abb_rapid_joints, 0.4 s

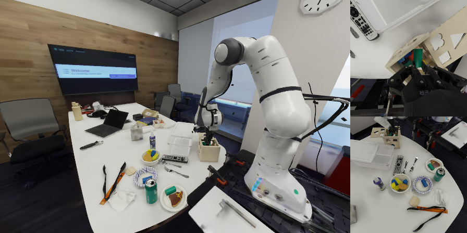R joints 2 31 -18 -144 27 174 129, 409 -193 122, 1 -10 -99, 16 -98 10, 27. Camera -32 574 650, 70 -63 -34, -66 -75 2
MoveAbsJ [1.5,30.8,-18.1,-143.7,26.7,174.0,129.1], vmax, fine, tool0;
g_MoveTo 26.7;

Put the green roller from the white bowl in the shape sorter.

MoveAbsJ [-4.7,35.6,-12.3,-141.1,28.3,178.6,126.5], vmax, fine, tool0;
g_MoveTo 0.1;
